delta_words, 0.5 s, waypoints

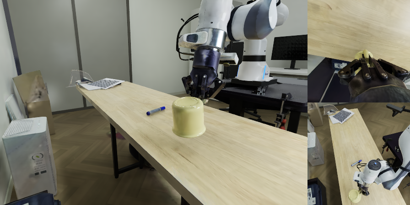R 134 149 512, -15 97 -16, 74 0 -68, 16. Camera 266, 0 26 97, 100 0 0

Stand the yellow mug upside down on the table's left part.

R right 11 down 27 near 30 tipnear 6 cw 8 tipleft 7 close 16
